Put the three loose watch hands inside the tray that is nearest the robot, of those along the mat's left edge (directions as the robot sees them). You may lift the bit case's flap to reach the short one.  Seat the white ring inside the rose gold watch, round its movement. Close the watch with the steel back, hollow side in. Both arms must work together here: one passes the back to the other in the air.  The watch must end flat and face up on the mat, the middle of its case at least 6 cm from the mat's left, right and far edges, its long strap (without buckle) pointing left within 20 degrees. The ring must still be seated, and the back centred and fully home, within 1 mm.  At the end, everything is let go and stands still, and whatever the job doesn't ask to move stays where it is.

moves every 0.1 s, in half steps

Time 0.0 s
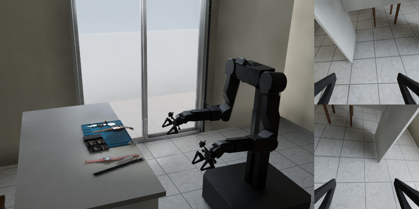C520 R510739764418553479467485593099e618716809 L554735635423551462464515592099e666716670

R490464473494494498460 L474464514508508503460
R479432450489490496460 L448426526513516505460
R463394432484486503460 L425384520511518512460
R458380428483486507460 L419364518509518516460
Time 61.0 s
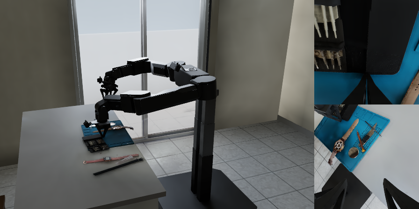C520 R416670735493575434419535548062e470625825 L421701656500600500452500588001e481627624

L516494510
L522492514
L538468505504508499500
L547444487504510499500
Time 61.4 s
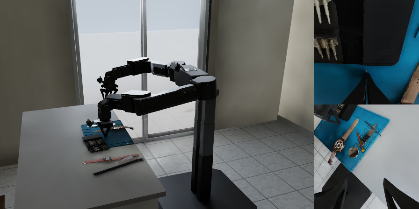C520 R416670735493575434419535548062e471625825 L424700659499600499454501589001e482628623

L558448463502508501500
L557456459501508504500
L559476472504510501500
L563480474504510501500
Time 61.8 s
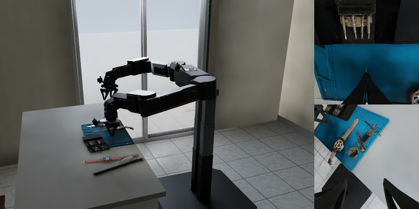C520 R416670735493575434419535548062e471625825 L436696651500600499458501591001e489624610

L567480473502508501500
L563482474502508501500
L561482473502508501500
L560482475502508501500
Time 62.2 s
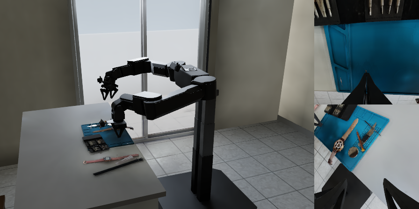C520 R416670735493575434419535548062e471625825 L445696646500600500461501592001e496624602

L556484473502508501500
L542484479
L533492486
L527498490
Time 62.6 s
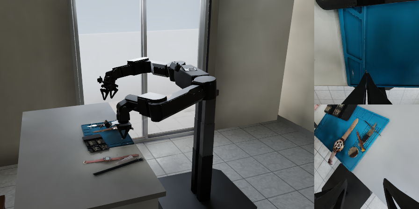C520 R416670735493575434419535548062e471625825 L453696642499600500464500593001e502624596

L525502490502504501500
L525506490
L525506490
L522504491
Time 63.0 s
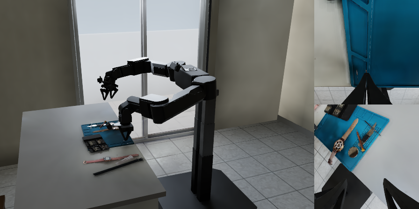C520 R416670735493575434419535548062e471625825 L455697641500600500464500593001e503625594

L522502491
L522502491
L517500493
L513498494
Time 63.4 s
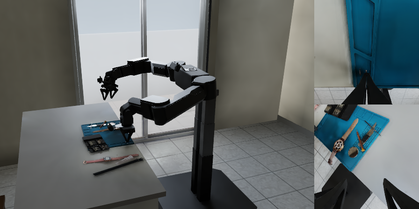C520 R416670735493575434419535548062e471625825 L457699640500600501464499593001e505626593

L510494497
L510492497
L510494497
L510494497
L506494496
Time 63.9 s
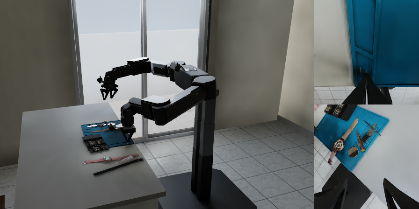C520 R416670735493575434419535548062e471625825 L458699640500600501465499594001e506626592

L503494497
L500494500
L498494499
L498496499
L498496499
L498496499
L498496499
L498496499
L498496499
L498496499
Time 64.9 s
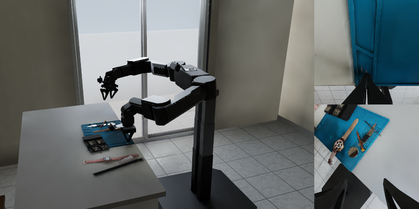C520 R416670735493575434419535548062e471625825 L459699639500600501465499594001e506626592

hold
hold
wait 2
L500500500500502500514
L500500500500502500508
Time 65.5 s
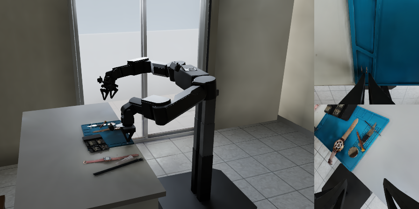C520 R416670735493575434419535548062e471625825 L458699639500600501465499594007e506626592

hold
hold
hold
hold
hold
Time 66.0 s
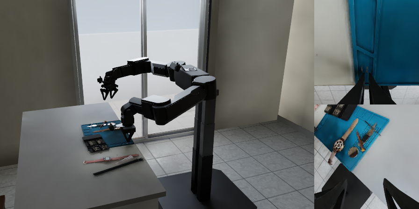C520 R416670735493575434419535548062e471625825 L458699639500600501465499594006e506625592

L490474522500512500540
L478448543500524500540
L460454564498524506540
L456482580498522506522
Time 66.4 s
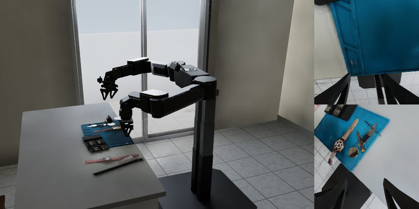C520 R416670735493575434419535548062e471625825 L455691647499600501478499598056e502619596

L465508581501520498510
L460508569498516499500
L457508565497514501500
L458506570500514500500
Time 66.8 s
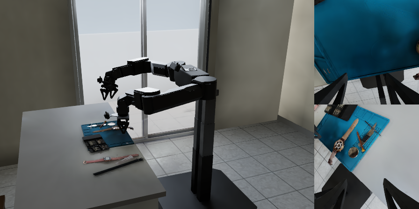C520 R416670735493575434419535548062e471625825 L449692661500600501491499600062e492619607

L455502571500514500500
L454502568499514502500
L454502568497514501500
L456500569497514501500
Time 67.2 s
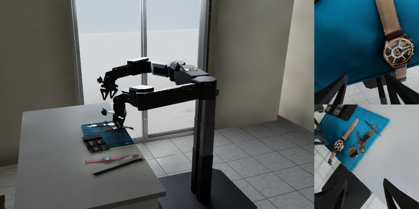C520 R416670735493575434419535548062e471625825 L443693674501600501503499600062e485619618

L453498570499514504500e465504568
L454496568499514502500
L457502572500512500500
L458502570499512502500
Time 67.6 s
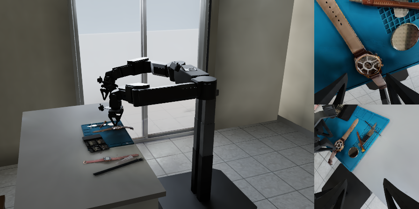C520 R416670735493575434419535548062e471625825 L436692687500600501515499599062e479619630

L464504564499512502500
L470504542499506502500
L473510533500504500500
L478514530500504500500
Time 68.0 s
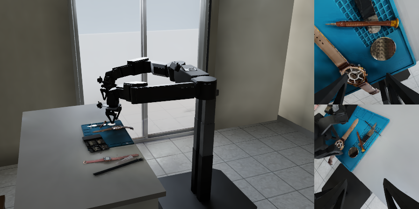C520 R416670735493575434419535548062e471625825 L431692695500600501522499598062e477619639

L482516532
L489518530500504500500e491502537
L493520525e492502533
L493516521499502497500
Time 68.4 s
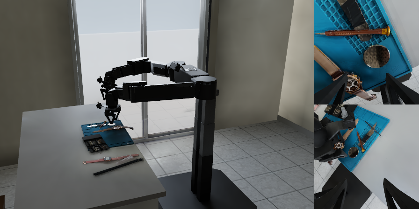C520 R416670735493575434419535548062e471625825 L429695698500600501525500597062e475619643

L487508523
L489510524500502500500
L492510523
L496510518
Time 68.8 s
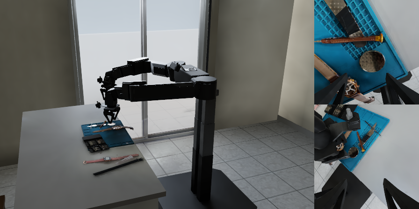C520 R416670735493575434419535548062e471625825 L428695700499600501526500597062e475619646

L497510514
L500510513
L502510513
L502510513
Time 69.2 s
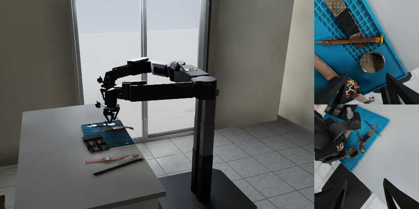C520 R416670735493575434419535548062e471625825 L427695700499600501526500597062e475619646

L502510513
L503510510
L501506504
L500502500
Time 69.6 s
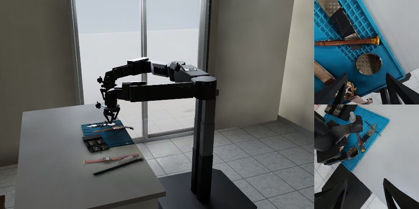C520 R416670735493575434419535548062e471625825 L427696702500600501526499597062e474620648

hold
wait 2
L495508507
L490514509
L488518509
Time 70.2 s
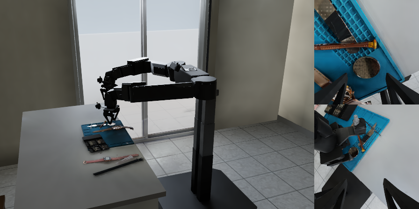C520 R416670735493575434419535548062e471625825 L427697703500600501526499596062e474621649

L489514502
L490508498
L492508497
L496512499
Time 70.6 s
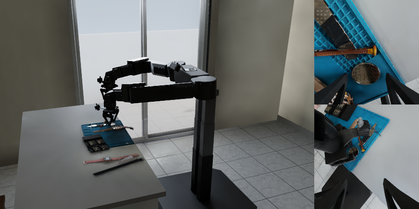C520 R416670735493575434419535548062e471625825 L426699704500600501526499597062e474623651

L498516499
L499510497
L499508497
L497508497
L499506497
L499508497
L497506497
L499506497
L499506497
L497506497
L499506497
L499506497
L499508497
L499506497
L499506497500500500495
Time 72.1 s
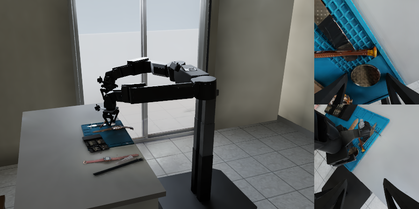C520 R416670735493575434419535548062e471625825 L426701704500600501526499597061e474623651

L499506497500500500495
L498506499500500500492
L500506500500500500492
L501506503500502500492
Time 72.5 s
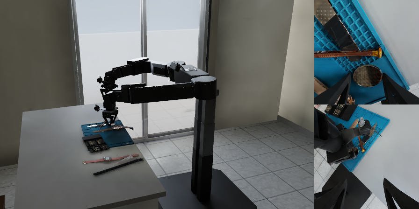C520 R416670735493575434419535548062e470625825 L425701702500600500525500597050e474623651

L502506505502502501492
L502506505502502501492
L502506505502502501495
L504506506502502501495
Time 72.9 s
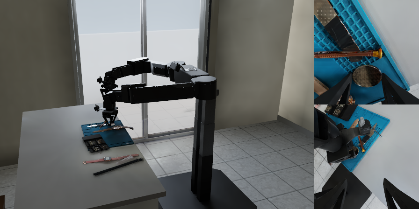C520 R416670735493575434419535548062e470625825 L425701702500600500525500597048e474623651

L504506506502502501506
L504506506
L505506504
L504506506
L503506503
L503506503
L505506504
L505506504
L505506504
L503506503
L503506503
L505506504
L505506504
L504476499501512509500
L506448496499522519500
L509440493500520517500
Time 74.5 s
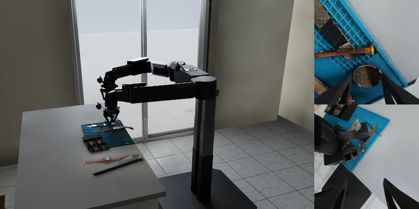C520 R416670735493575434419535548062e471625825 L426698704493600501533502594048e474622648

L500446481498520523500
L497462478499524527500
L508470477499528527500
L508470473498528529500e517486440
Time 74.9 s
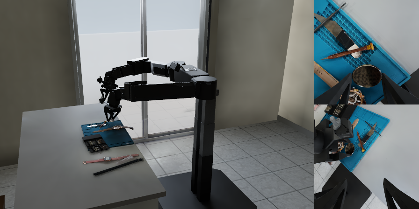C520 R416670735493575434419535548062e471625825 L424693702473596503548511587048e476617641

L512470472497528526500e518488438
L514474473501526526500
R504500482495494502500 L514474478501528526500
R508498467487490506500 L517476472497528525500
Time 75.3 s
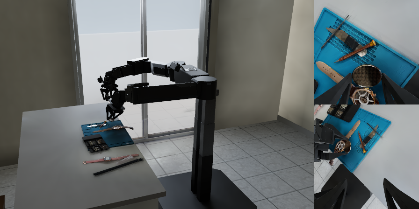C520 R416669733493572431418535545062e470625825 L425690698456589510561522576048e479617631

R510502461485488507500 L510470467496526528500
R511504457485488505500 L510468467496526528500
R509502458485488507500 L512472468497526526500
R509500458485488507500 L513472469497526526500
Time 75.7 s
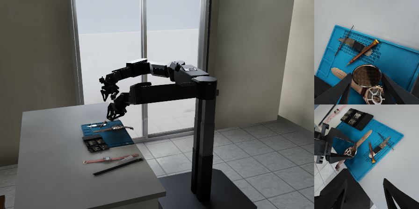C520 R419668725496563422412535533062e468627823 L426687695441578519568536563048e483615624

R508504460485490505500 L512472468499526527500
R506502460485488507500 L512472468499526527500e530492445
R506504460485488507500 L510472465496524528500e532498446
R504502459485490507500 L512476468499522525500
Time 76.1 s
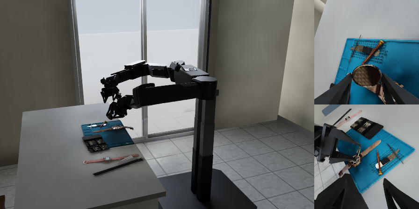C520 R421668718500554416409534522062e465630820 L426682691430566529570552550048e487614616

R508502460485490507500 L517486472500524523500
R508502460485488507500 L515484471497524525500
R506502460485488505500 L514482467497522525500e537514445
R504502459485490505500e481534476 L512480468499524525500e540520442
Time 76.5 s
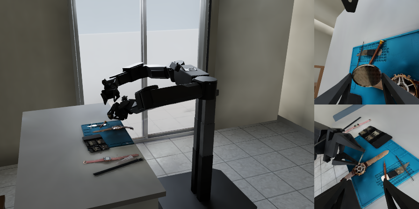C520 R423668711504544410405531511062e462633816 L427680688426552543566567533048e491615609

R506502460485490507500e484536475 L510482467505520523500
R506502460483490507500 L508482467499522525500
R504500459485490507500 L507482469499522525500e537518456
R504500459485490507500 L503482461499520525500e540524453
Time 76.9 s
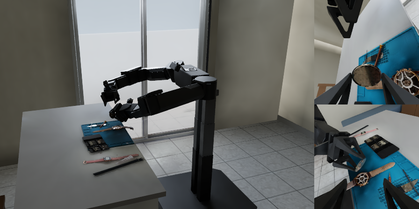C520 R425667702510533406403525498062e458640811 L431677686430536561557580519048e498619600

R506502460483488507500 L495482456503516527500
R506504460483488505500 L492480457501516528500
R502504458485490505500 L493478459499518527500
R504502459485490507500 L497486456497518526500e532522469
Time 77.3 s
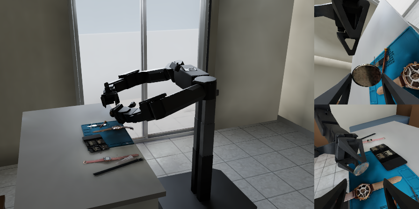C520 R427667694517522404403518486062e455644805 L433673682437522575542590509048e502622595

R506500460483490507500 L494488453499516527500e533528467
R506502460483490505500 L491482454503516527500
R504502459485490505500 L490478458501518528500
R502502458485490507500 L490474458500518530500
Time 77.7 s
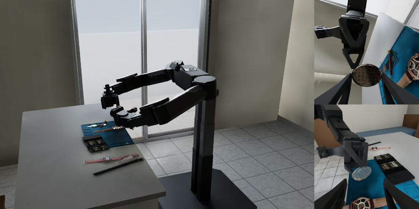C520 R430666686525512404403510476062e452650798 L434671679450510586525597503048e505626592

R503500463485492505500e491538461 L490482456499514527500
R501502468488494504500e493536466 L490486458499510521500
R501502473489494502500 L489484464500508517500
R497502484494498500500 L489484473500500513500e515510488
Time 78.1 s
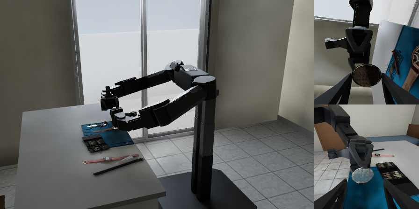C520 R431666681530505405405505470062e450655791 L434670675459504591512599501048e506628592

R497502486496500501500 L490488475498500510500e512510490
R500504487495498502500 L495484477502504511500
R502502482493496502500 L491486471500502513500
R503500480493496502500 L492486474500504513500
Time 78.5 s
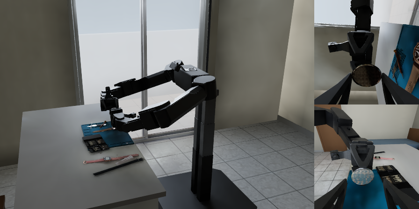C520 R431666678532502405405502468062e450656789 L435669673465502594505600500048e506630591

R502502482493496502500 L494486476500504513500
R500502487 L492486480501502509500
R499504491 L493488485
R497504497 L494488487
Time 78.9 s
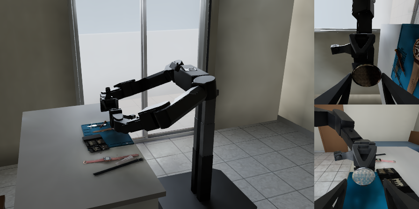C520 R432665677534500406406500466062e449658786 L434668672468501595501600500048e506630591

R499504497 L495490490
R499502497 L495488492
L495488492
L495488490
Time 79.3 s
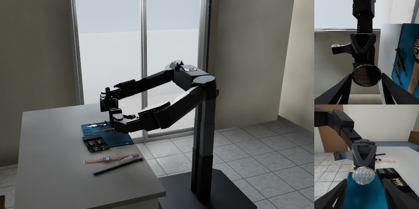C520 R432666677533500406406500467062e449658786 L434668672468500595501600500048e506630591

L496492492
L496494492
L498496493
L498496493
L499496496
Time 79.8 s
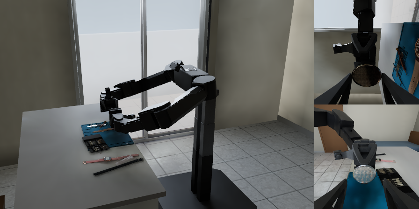C520 R432666676533500406406500467062e449658786 L434668671467500594500600500048e507630591

L499496497
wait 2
R504504489
R509506482
R512506479
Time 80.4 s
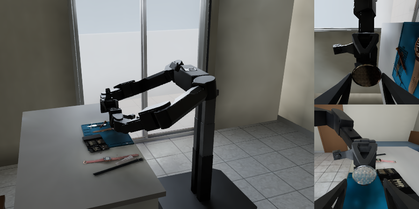C520 R432667674533500406406500467062e449659785 L434667671467500594500600500048e507630591

R509502488
R508500490
R509500488
R512500485
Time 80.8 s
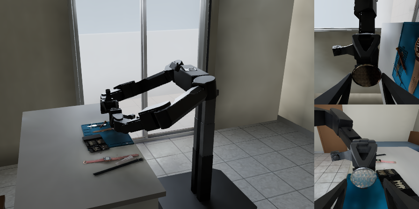C520 R433667672533499406406500467062e449660783 L434667671467500594500600500048e507630591

R512500483
R512502485
R510502491
R508502496
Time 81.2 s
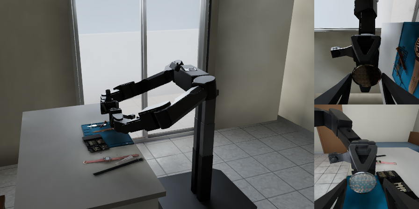C520 R433667670533499405405500467062e449660782 L434667671467500594500600500048e507630591

R506502500
R506502500
R506502500
R506502500
R506500500
R504500501
hold
